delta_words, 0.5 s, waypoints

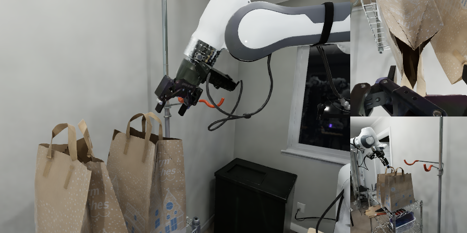R -18 79 525, -46 86 22, -71 -21 -67, 88. Camera 594, 0 16 99, 100 1 0

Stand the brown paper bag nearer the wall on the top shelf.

R left 2 up 2 tipaway 0 close 1
